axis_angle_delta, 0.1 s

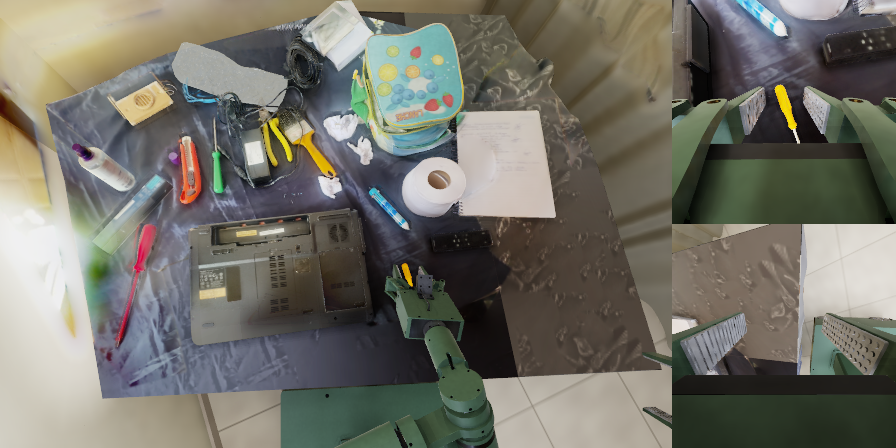R 307 -438 130, 26 0 -96, -96 4 -26, 85. L 532 -57 17, 56 -5 -83, -10 -100 0, 49. Camera 424 139 785, 28 -5 -96, -4 -100 4

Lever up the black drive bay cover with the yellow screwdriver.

right position: 0.0 0.0 0.0
left position: 0.0 0.0 -0.1; gripper: 3.9
